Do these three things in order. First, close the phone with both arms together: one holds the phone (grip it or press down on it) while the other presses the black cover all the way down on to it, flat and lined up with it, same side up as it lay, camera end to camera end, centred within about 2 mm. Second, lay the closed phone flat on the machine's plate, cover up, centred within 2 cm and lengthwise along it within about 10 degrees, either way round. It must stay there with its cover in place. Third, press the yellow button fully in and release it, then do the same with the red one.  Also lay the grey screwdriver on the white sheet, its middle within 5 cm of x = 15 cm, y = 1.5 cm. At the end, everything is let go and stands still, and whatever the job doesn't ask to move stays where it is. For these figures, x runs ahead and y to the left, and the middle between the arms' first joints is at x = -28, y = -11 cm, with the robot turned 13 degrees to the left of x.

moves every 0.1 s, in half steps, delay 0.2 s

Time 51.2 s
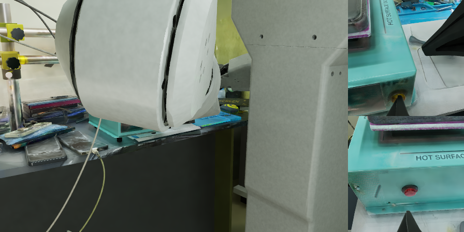C514 R489561482421543456451499587000e633519472 L489561464465542584592500539000e495507314

R496496500 L494502507
R496496500 L494502507
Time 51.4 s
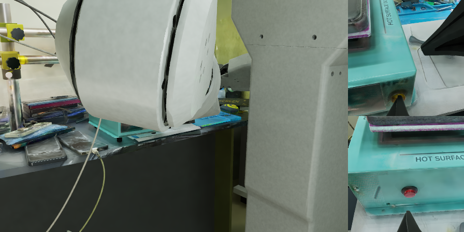C514 R488561482421543456451499587000e633519472 L489561464465542584592500539000e495507314

R496494500 L494502507
R496494500 L494502507
R496496502 L494502507
L494502507
L494502507
L494502507
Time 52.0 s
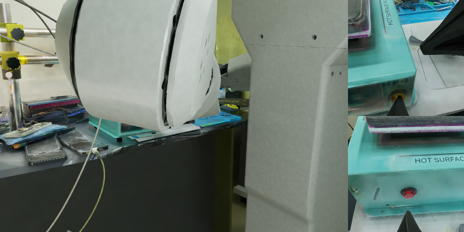C514 R488560482421542456451499587000e633519472 L489561464465542584592500539000e495507314

L494502507
L503500492
L511500480
L511500480
R497500499 L509502479498500501518
